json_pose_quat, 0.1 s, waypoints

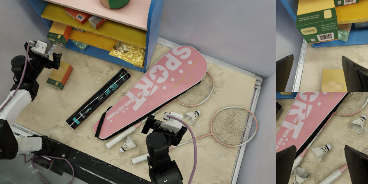R 285 -149 249, 86 11 -50, 8 -99 -8, 86. L 413 452 179, 96 13 -24, 8 -98 -19, 86. Camera 135 -106 1047, 27 11 -95, 39 -92 0
{"right": {"position": [0.285, -0.149, 0.249], "rotation": [0.053, -0.866, -0.015, -0.496], "gripper": 0.086}, "left": {"position": [0.413, 0.452, 0.179], "rotation": [0.099, -0.788, 0.024, -0.608], "gripper": 0.086}}

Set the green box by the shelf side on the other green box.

{"right": {"rotation": [0.054, -0.866, -0.015, -0.497]}, "left": {"position": [0.436, 0.449, 0.185], "rotation": [0.030, -0.784, -0.046, -0.618]}}
